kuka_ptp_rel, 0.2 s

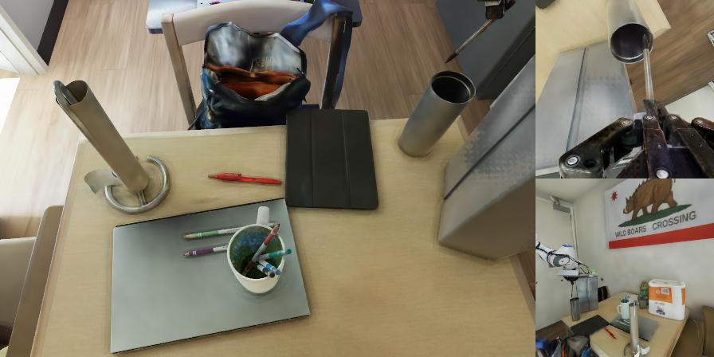R joints -3 12 30 -112 17 142 -40, 599 328 344, 19 41 -89, -80 60 11, 7. Camera 1013 -17 667, -45 2 -89, 6 100 -1

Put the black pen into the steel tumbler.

PTP_REL {A1 -1.39, A2 1.01, A3 1.25, A4 1.03, A5 1.65, A6 -0.75, A7 -6.12}
GRIP(0.0)
